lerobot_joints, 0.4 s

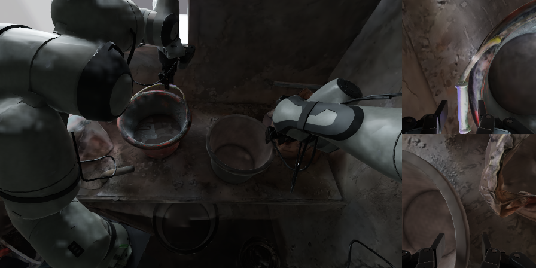R joints 19 -2 -6 -139 19 147 -20, 508 -166 187, 15 20 -97, 30 -94 -15, 50. L joints -17 19 20 -101 -6 116 94, 623 316 228, -7 1 -100, -100 1 7, 42. Camera -8 1 847, 56 14 -82, 30 -95 5
{"right_j1.pos": 18.8, "right_j2.pos": -1.5, "right_j3.pos": -5.9, "right_j4.pos": -139.4, "right_j5.pos": 18.7, "right_j6.pos": 147.2, "right_j7.pos": -20.3, "right_grip.pos": 56, "left_j1.pos": -16.7, "left_j2.pos": 19.4, "left_j3.pos": 19.6, "left_j4.pos": -101.3, "left_j5.pos": -6.0, "left_j6.pos": 116.1, "left_j7.pos": 94.5, "left_grip.pos": 48}

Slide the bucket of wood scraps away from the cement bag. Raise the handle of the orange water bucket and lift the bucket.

{"right_j1.pos": 19.0, "right_j2.pos": 0.6, "right_j3.pos": -5.6, "right_j4.pos": -139.4, "right_j5.pos": 20.2, "right_j6.pos": 149.3, "right_j7.pos": -21.4, "right_grip.pos": 57, "left_j1.pos": -16.4, "left_j2.pos": 19.9, "left_j3.pos": 19.3, "left_j4.pos": -102.7, "left_j5.pos": -6.6, "left_j6.pos": 118.0, "left_j7.pos": 94.6, "left_grip.pos": 47}
